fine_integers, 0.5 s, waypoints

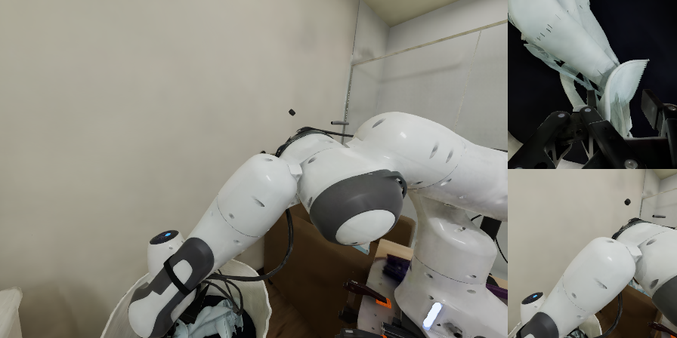R 538 408 -168, -1 0 -100, -60 80 1, 49. Camera 111 537 446, 65 -73 -22, -74 -67 1
53751,40810,-16832,9963,-29673,-28,4897

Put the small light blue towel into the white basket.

54034,40796,-15232,10015,-29737,-23,5574
